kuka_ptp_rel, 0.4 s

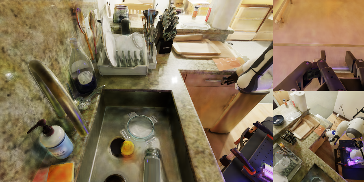R joints -31 42 -5 -135 -5 205 6, 474 -341 -101, 39 -29 -88, 59 80 -1, 40. Camera 267 618 494, 58 -44 -68, -59 -81 2

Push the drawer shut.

PTP_REL {A1 -0.33, A2 -2.89, A3 0.19, A4 -2.76, A5 -0.31, A6 -0.84, A7 0.37}
GRIP(80.3)
